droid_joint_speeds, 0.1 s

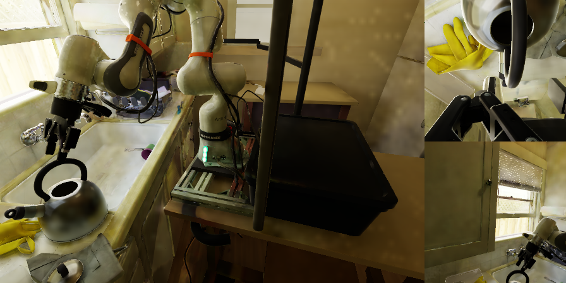R joints -59 27 98 -150 -35 170 -8, 339 410 249, 11 51 -85, -97 24 2, 59. Camera -247 763 600, 27 -82 -51, -95 -31 0

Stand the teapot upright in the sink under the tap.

[0.51, -0.12, -0.48, 0.06, 0.07, 0.19, -0.01, 0.29]
